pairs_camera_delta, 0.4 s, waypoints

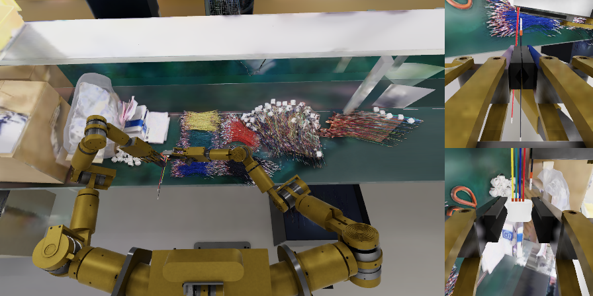R -267 34 1154, -90 2 43, -40 -43 -81, 28. L -286 76 1110, 39 43 81, 92 -15 -36, 1. Camera 1226, -2 -46 -89

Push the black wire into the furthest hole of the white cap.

R: position x=-2 y=+2 z=-4 rotation rx=-0.4 ry=-0.3 rz=-0.1 grip=-28 | L: position x=+1 y=-2 z=+2 rotation rx=+0.0 ry=-0.3 rz=-0.4 grip=-1
